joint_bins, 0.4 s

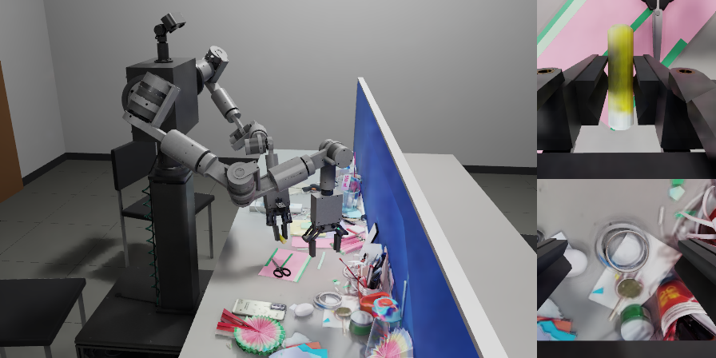R joints 150 -58 -118 -62 52 108 -90, 545 -379 160, 0 1 -100, 89 45 1, 74. L joints 35 115 -30 -51 -32 71 -18, 388 -134 89, 15 -31 -94, -89 -45 1, 18. Camera 504 -1778 917, -9 93 -34, 100 10 0

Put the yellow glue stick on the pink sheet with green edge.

128 128 128 128 128 128 128 255 125 123 141 129 117 120 124 0
